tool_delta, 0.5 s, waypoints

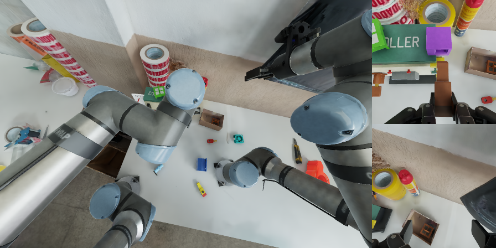R 318 337 359, -7 87 49, 99 -1 17, 87. L 21 456 247, 3 94 34, 100 0 -7, 25. Camera 762, 7 92 38, 100 -7 0

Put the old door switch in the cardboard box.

L449615516499520484475
